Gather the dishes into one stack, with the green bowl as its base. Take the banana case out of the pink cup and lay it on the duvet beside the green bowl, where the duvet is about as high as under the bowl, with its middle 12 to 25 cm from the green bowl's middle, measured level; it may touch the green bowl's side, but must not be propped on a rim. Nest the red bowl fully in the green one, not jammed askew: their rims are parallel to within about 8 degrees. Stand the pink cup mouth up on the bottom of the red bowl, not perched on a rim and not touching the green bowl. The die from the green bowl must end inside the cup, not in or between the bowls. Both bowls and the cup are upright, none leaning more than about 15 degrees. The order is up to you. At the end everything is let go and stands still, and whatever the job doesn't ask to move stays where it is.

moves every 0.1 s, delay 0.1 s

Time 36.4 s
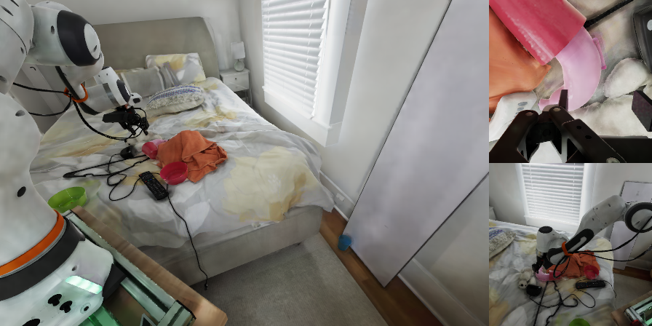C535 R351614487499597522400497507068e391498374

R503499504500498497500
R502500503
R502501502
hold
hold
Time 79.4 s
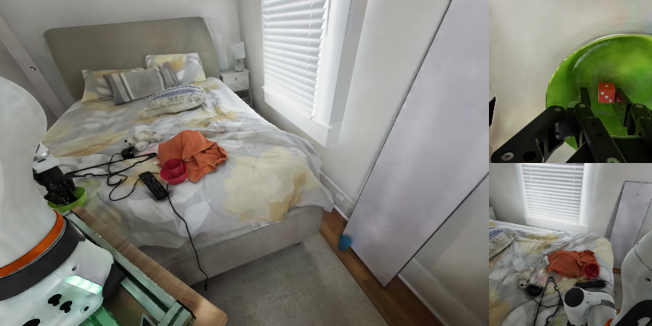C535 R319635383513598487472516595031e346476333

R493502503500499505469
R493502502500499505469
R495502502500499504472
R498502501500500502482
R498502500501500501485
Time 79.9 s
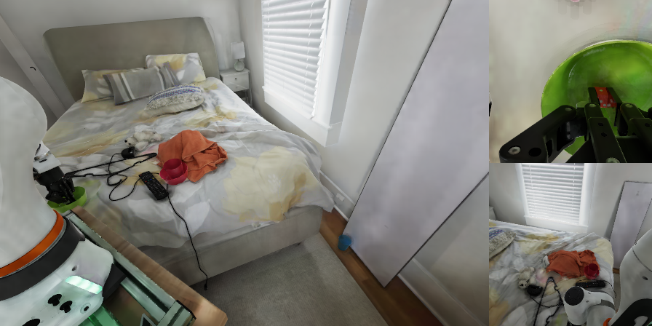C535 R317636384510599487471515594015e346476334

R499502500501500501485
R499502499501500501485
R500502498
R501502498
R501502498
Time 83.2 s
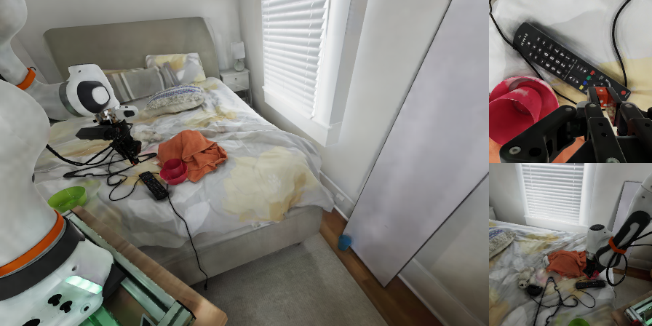C535 R383606409504600498404505526015e387451338

R541490505501481501490
R542492506501480501490
R540494507500480501490
R537495507500481501490
R527495506500487501490
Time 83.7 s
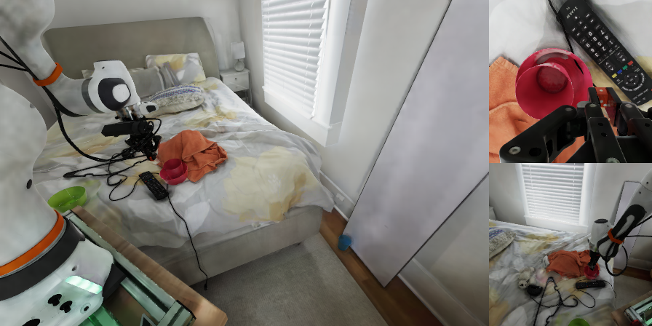C535 R400605413502600499400502500015e396451340

R522496506500489501490
R517498506500490501490
R516499506500490501490
R515500506499492500490
R514501505499494500490
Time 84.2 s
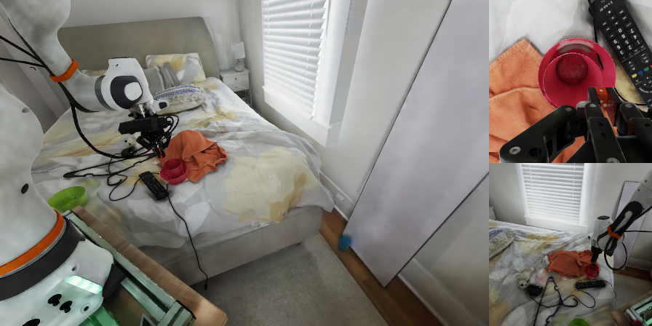C535 R409604415501600500401501486015e401451341

R511502504499495500490
R510502503499495500490
R509502503499495501490
R510501504499496501490
R508501504499497501490
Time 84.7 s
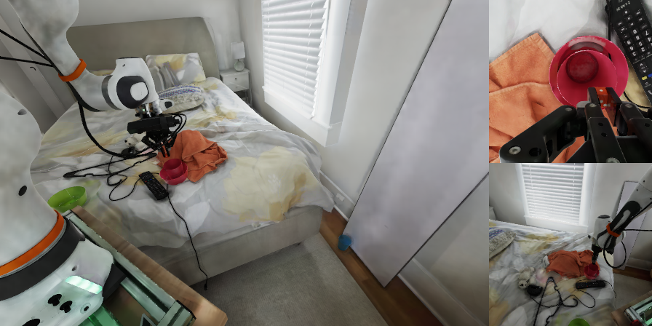C535 R413605416500600501402500479015e402452342

R506500503
R503500501
hold
hold
hold
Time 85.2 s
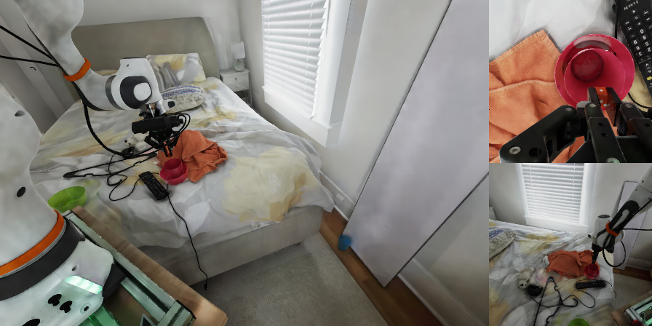C535 R415605417500600501403500477015e403452343

R500512498499500500490
R500525497500500500490
R500535497
R501540499502500500490
R502539501
R502537503
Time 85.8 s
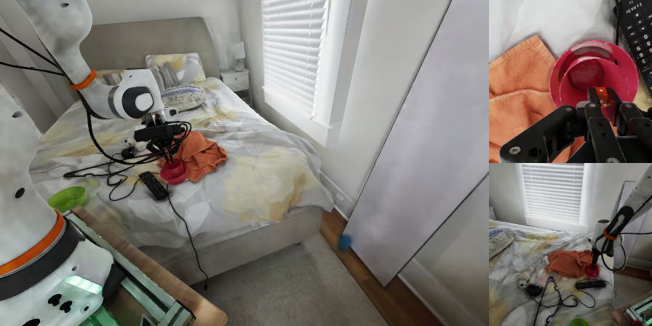C535 R414614416499600500403499477015e404457349

R503532504
R502530505
R502520505
R502512505
R501504505
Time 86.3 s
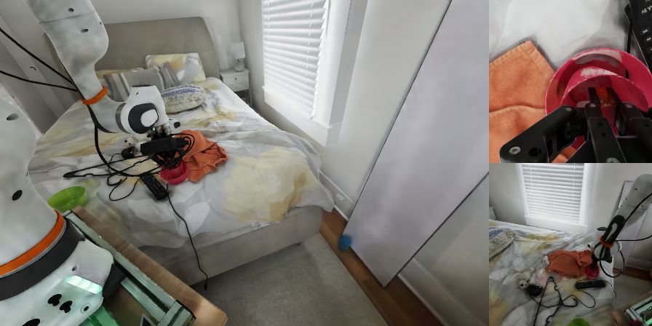C535 R415625415499600500403499477015e405464356

R501500504
R501498503502500499514
R501498502502500499508
R501499501502500499508
hold
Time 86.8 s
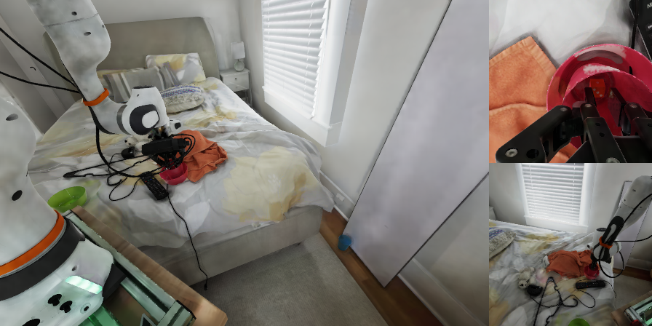C535 R415626417499600502403499477022e405465357

R500500498
R500500497
R499500497
R499500497
hold
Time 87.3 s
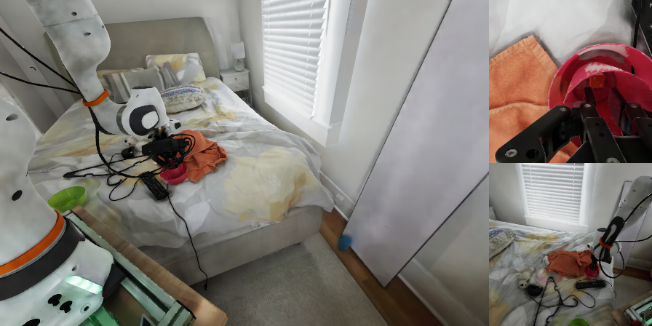C535 R415626417499600503403500477022e405465357

hold
R499486500
R500472500
R500460499
R501450496
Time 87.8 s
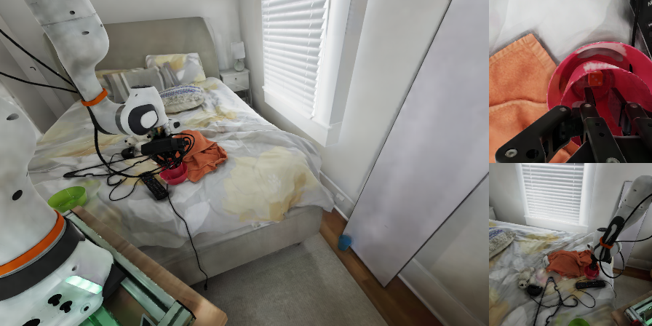C535 R415624418500600504403501477022e404464356

R489455491499501495500
R478463487500501491500
R466478484501502487500
R462490483502502486500
R467496486503502486500
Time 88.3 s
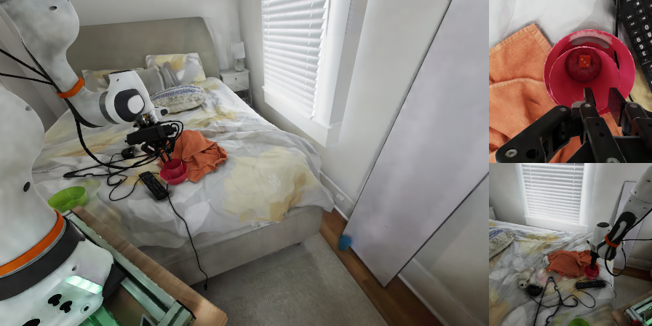C535 R411613418506600506403508476022e397456348

R483498491503502490500
R492500496503502491494
R499501499502503492494
R500501501502503491495
R498501501502502492500
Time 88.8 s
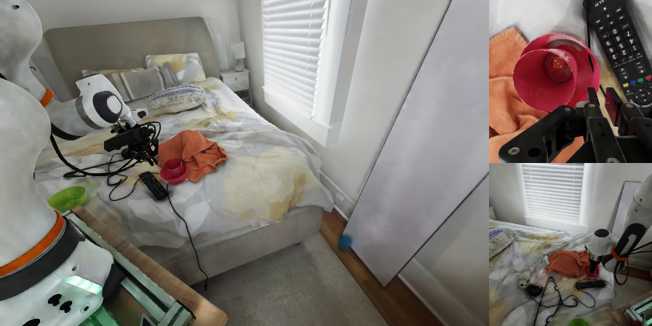C535 R399612413519598509405520477016e381456342

R496502501502502493500
R497502501502502493500
R498501501502502493500
R498501501502501493500
R501500502502501494500
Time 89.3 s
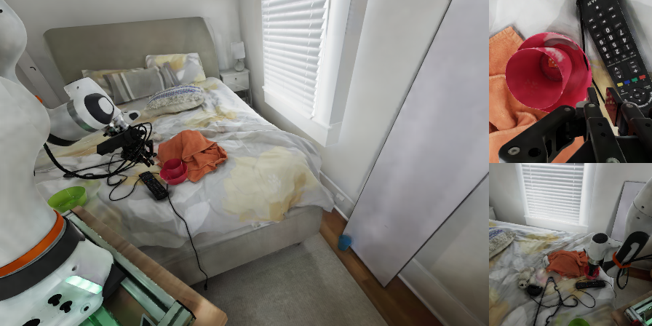C535 R395612412525596511406527478016e373458340

R503500502501501496500
R506499503501502497500
R508499504501502497500
R508498504501502497500
R506498504
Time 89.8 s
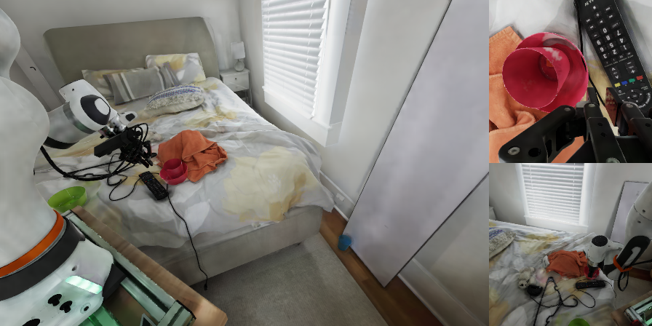C535 R394613412527596512407529479016e370459339

R504499503
R502500502
hold
hold
hold
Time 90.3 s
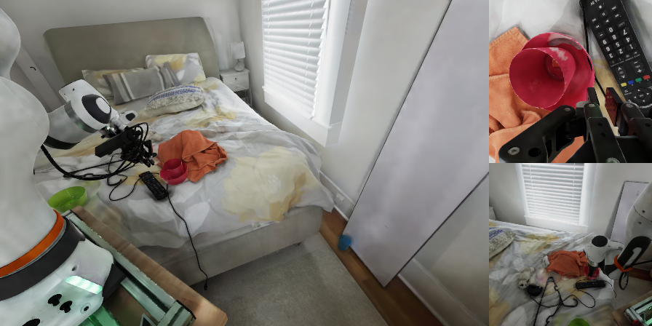C535 R395612412529595513407531480016e369459339

hold
hold
hold
hold
hold
R503511501
